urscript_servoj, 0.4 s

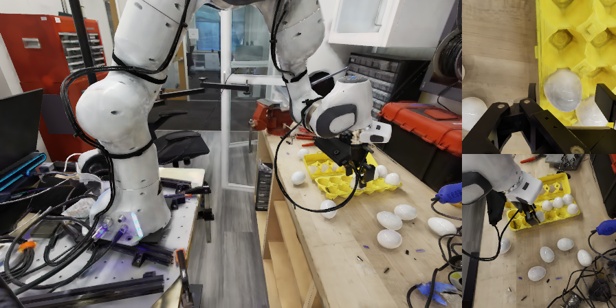R joints 7 29 4 -119 -5 170 5, 655 135 63, 33 8 -94, -17 98 2, 64. Camera 226 -481 478, 2 88 -47, 100 -1 2
servoj([0.1285, 0.5140, 0.0643, -2.0844, -0.0796, 2.9661, 0.0812])
rq_move(68)

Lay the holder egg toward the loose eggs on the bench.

servoj([0.1445, 0.5616, 0.0469, -2.0596, -0.1045, 3.0094, 0.0688])
rq_move(70)
